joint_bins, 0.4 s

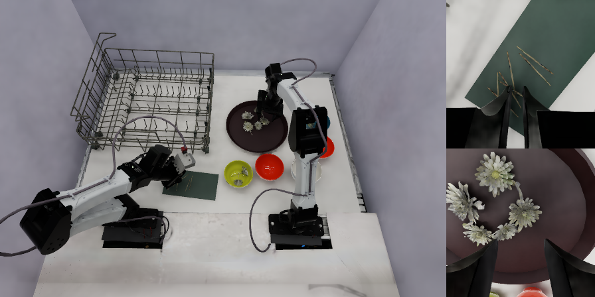R joints 11 129 109 -56 1 16, 448 -205 62, 22 4 -97, -8 -100 -6, 58. L joints -39 54 20 -18 13 16, 155 140 41, 33 -56 -76, -86 -51 1, 13. Camera -199 -21 976, 47 0 -88, 4 -100 2

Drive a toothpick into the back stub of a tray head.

128 144 150 115 126 131 165 128 128 128 128 128 128 37
